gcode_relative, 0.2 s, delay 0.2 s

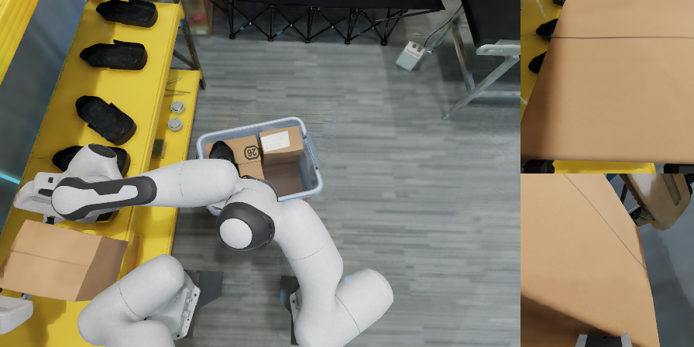R 178 560 310, -61 64 -47, 7 63 77, 0. L -14 597 319, 45 -4 -89, -10 -100 0, 70. Camera 72 -49 1120, 33 2 -94, 6 -100 0

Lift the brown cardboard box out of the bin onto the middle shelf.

T1 G91 G1 X-23.4 Y10.9 Z-14.2 A4.0 B-0.2 C1.7 S0.0
T2 G91 G1 X-23.6 Y8.4 Z-14.4 A0.0 B-1.0 C1.1 S70.2
